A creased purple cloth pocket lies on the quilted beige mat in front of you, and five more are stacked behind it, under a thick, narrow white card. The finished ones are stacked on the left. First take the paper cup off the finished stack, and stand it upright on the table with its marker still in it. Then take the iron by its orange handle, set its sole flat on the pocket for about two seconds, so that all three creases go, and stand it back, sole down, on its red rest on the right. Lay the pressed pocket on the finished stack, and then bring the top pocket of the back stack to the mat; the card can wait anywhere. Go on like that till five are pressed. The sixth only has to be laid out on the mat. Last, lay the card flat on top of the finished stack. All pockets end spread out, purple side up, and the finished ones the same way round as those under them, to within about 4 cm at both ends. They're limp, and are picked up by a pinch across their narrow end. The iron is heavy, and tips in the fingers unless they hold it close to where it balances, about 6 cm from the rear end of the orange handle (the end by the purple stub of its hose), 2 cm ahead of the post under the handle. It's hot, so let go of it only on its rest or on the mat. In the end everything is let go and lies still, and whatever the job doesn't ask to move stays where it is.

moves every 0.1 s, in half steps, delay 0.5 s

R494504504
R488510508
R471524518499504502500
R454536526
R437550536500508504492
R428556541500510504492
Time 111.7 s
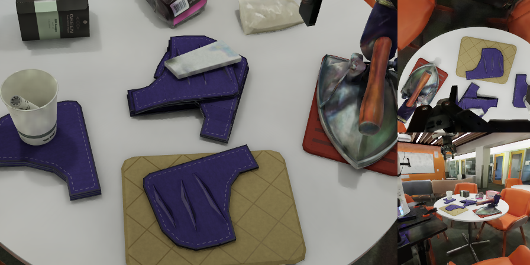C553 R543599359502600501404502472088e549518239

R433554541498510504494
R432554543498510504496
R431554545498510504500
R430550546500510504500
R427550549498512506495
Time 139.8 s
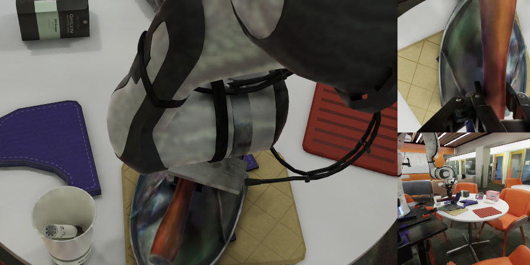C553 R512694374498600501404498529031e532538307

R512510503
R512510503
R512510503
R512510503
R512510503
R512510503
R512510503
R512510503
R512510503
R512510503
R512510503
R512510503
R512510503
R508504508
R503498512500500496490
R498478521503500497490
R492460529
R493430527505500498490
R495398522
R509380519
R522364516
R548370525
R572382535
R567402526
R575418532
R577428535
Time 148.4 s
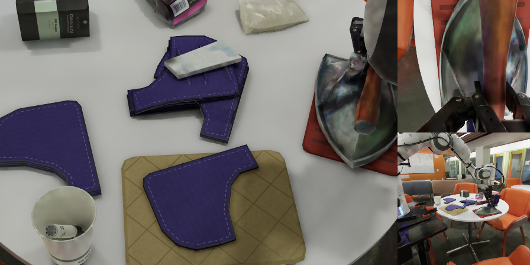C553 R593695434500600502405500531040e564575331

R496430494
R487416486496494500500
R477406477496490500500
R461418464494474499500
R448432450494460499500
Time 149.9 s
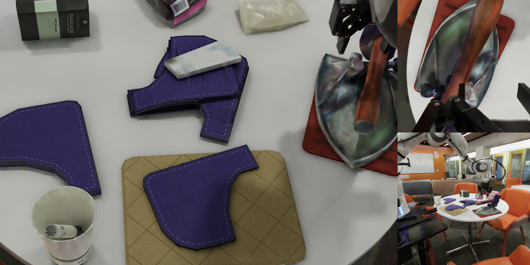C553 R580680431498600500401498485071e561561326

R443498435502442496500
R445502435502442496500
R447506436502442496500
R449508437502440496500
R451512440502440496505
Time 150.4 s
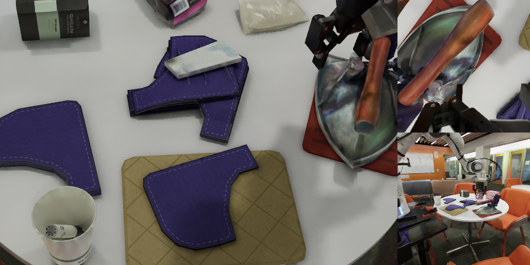C553 R570680424498600499411498454076e559555322

R453516441502440496505
R454520444502442496500
R455524446502442496500
R456528449503442497500
R459532452503440499500
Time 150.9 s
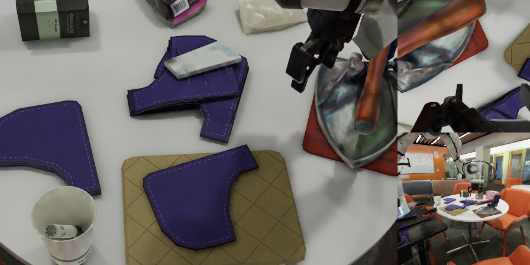C553 R559685418498600499436498423077e558552321

R460538455503440499500
R462542458503440499500
R460544461503440499500
R457546462503440499500
R457546462503440499505
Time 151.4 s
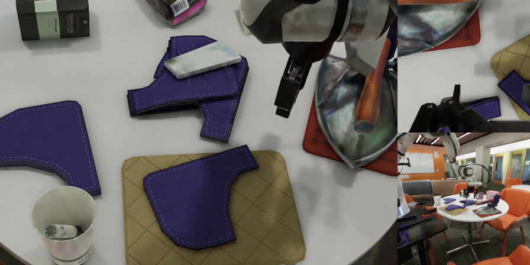C553 R551692411499600499467499406081e557553321

R457548462502440501505
R460548466502440501505
R463548469502444501500
R472534475502458501500
R476530479504470502500
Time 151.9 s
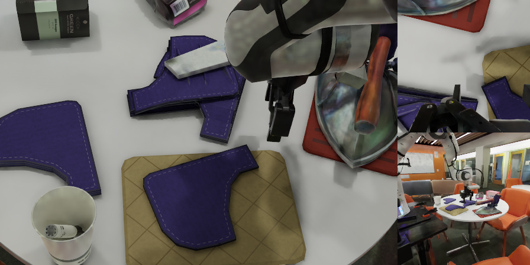C553 R545701407500600499502499400082e558556323

R481524483504480502500
R484522487504486500500
R486520487503488499500
R487512490503492499500
R490512493503492499500
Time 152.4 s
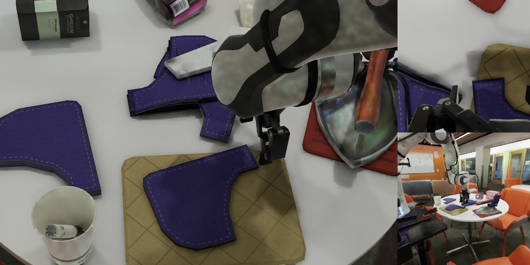C553 R540711403500600498531498405087e558561326

R489512495503494499500
R491512496503494499500
R492512494503494499500
R492512494503494497500
R493508495503494497500
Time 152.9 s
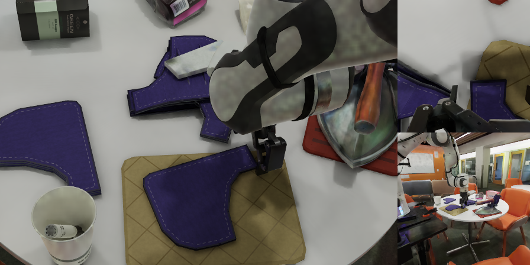C553 R539715402499600498535499406087e559564327

R493504495503496497500
R493498495503496497500
R493496495503496497500
R493496495503496497500
R493496495503496497500
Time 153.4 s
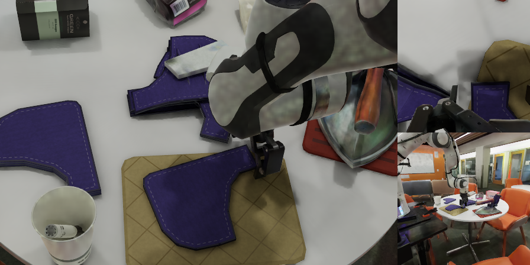C553 R538718401499600498536498407087e559566328

R494496493
R495496491
R498496490
R501494492
R502492494
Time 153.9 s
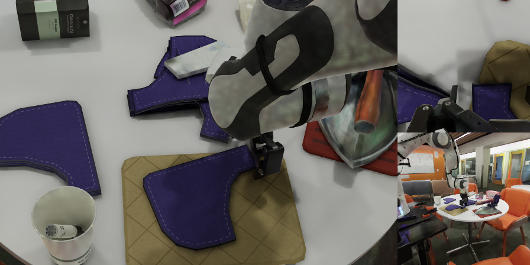C553 R538718402499600499537499407087e559566329

R504492495
R503490497
R501492498
R501494498
hold
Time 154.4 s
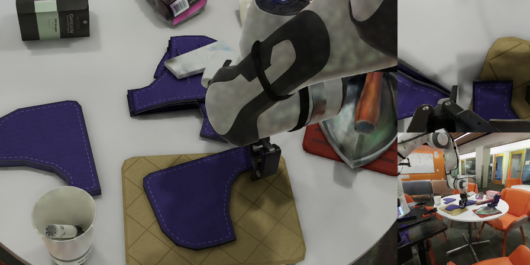C553 R537719401500600499538500407087e558566329

hold
hold
hold
hold
hold
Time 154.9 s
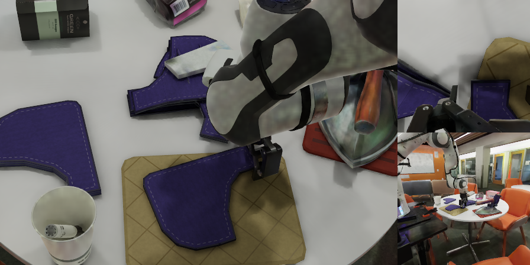C553 R537717401500600500537500407087e558565328

hold
R500504500
R500504500500500500460
R500504500500500500460
R499504502500500500460
R499504502500500500460
R499504502500500500460
R499504502500500500460
R499504502500500500460
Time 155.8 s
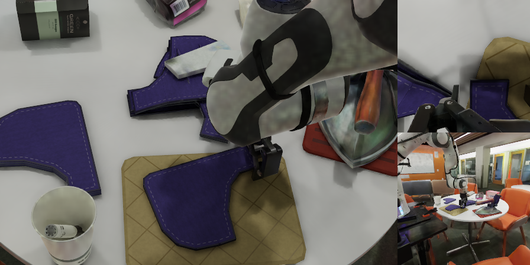C553 R538717401500600499537499407073e558565328

R499504502500500500460
R499504502500500500460
R499504502
R499504502
R499504502
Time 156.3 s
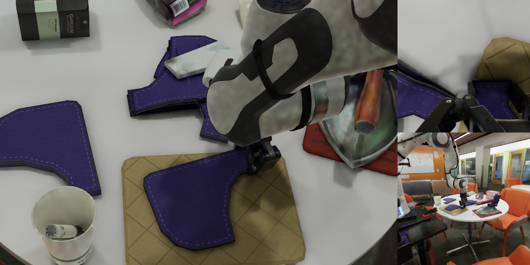C553 R538717401500600499537499407049e558565328

R499504502
R499504502
R499504502
R499504502
R499504502
R499504502
R499504502
R499504502
R499504502
R499504502
R499504502
R499504502
R499504502
R499504502
R498496504
R498488504
R494464504
R491440505500498500490
R480404500
R472372490
R463350474
R459340459
R454346446495516502490
R451354440497532503490
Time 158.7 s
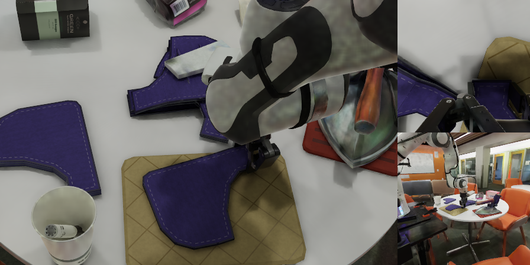C553 R536715403500600501538501407049e557562327

R446366438497546503490
R440376437496552500490
R430384449496554500490
R422390463496554500490
R423402482497552501490
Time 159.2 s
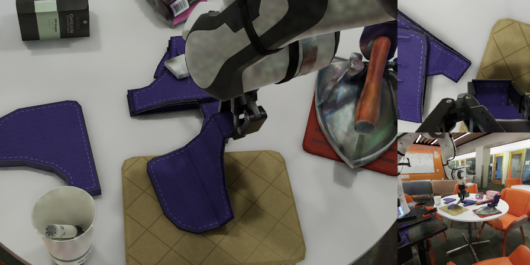C553 R527692403500600502533502406049e553550319

R428416500497548501490
R445434507495540502490
R446444520495540502490
R444450530495542502490
R448458530495536502490
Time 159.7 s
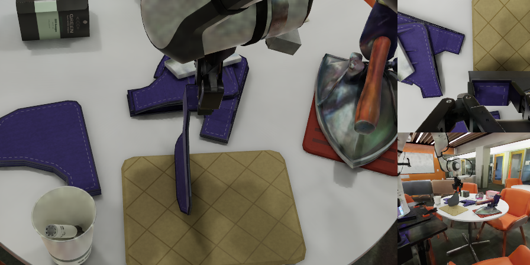C553 R513674400500600503501503400049e547539310

R439466537495538502490
R434472544494540504490
R439478541496536505490
R433484545496536505490
R430488548494540504490
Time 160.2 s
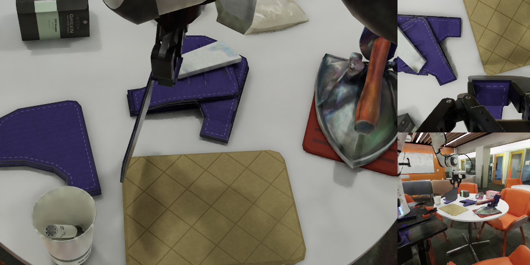C553 R502665404500600504477503403049e542538309

R436490543494536504490
R430496546494538504490
R429502550494540504490
R435502546494536504490
R431510549494536504490
